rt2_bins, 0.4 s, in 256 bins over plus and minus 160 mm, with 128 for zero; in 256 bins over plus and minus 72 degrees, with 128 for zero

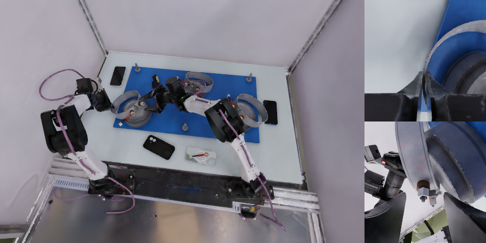R 388 183 108, 19 89 -42, -47 -29 -83, 58. L 397 373 55, 57 -12 -81, 23 -93 30, 5. Camera -149 -25 937, 47 3 -88, 3 -100 -1

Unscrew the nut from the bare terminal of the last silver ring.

0 128 128 128 128 128 128 88 128 128 128 128 128 128 255
